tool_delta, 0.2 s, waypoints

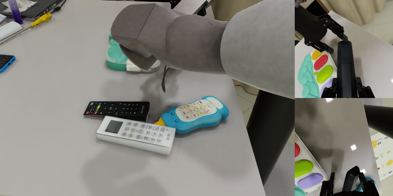R 114 305 687, 13 95 -29, 86 -26 -44, 52. L 69 317 590, 27 50 82, 71 48 -52, 40. Camera 417, 0 64 77, 100 -1 0

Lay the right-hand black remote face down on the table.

R492499526517515494501 L488514510492496465460
